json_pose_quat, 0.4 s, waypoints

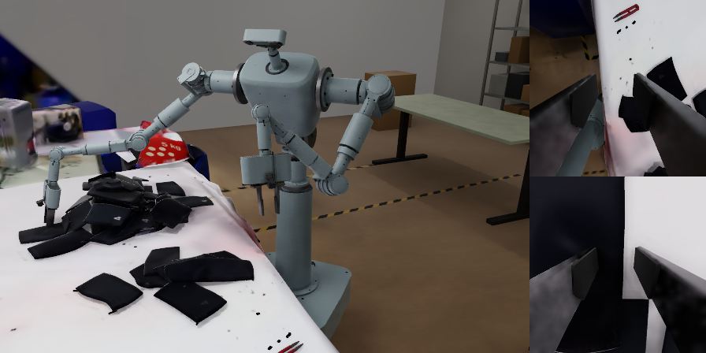R 542 -929 22, 20 -12 -97, -53 -85 -1, 46. L 599 160 311, 18 16 -97, 68 -74 0, 44. Base. Head 0 66. Camera 1818 713 912, -85 -40 -34, -42 91 0
{"right": {"position": [0.542, -0.929, 0.022], "rotation": [0.028, 0.954, -0.276, 0.114], "gripper": 0.046}, "left": {"position": [0.599, 0.160, 0.311], "rotation": [0.042, -0.925, -0.360, -0.112], "gripper": 0.044}, "base": [0.000, 0.000, 0.000], "head": [0.001, 1.151]}

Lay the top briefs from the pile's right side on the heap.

{"right": {"position": [0.542, -0.934, 0.021], "rotation": [0.031, 0.952, -0.283, 0.114], "gripper": 0.000}, "left": {"rotation": [0.042, -0.925, -0.360, -0.113]}, "base": [0.000, 0.000, 0.001], "head": [0.000, 1.150]}
